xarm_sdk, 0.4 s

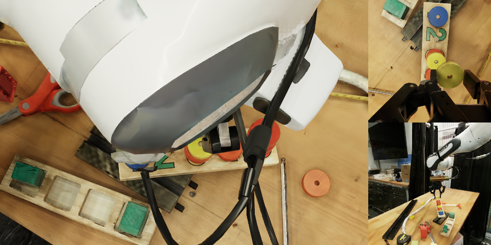R 596 -48 138, -10 3 -99, 65 76 -4, 35. Camera 461 -134 677, 20 17 -96, 64 -76 0
arm.set_servo_cartesian([595.8, -48.4, 138.1, -177.7, -5.3, 139.2])
arm.set_gripper_position(380)

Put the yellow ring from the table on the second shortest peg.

arm.set_servo_cartesian([562.0, -31.6, 104.4, -175.2, -5.1, 136.5])
arm.set_gripper_position(237)
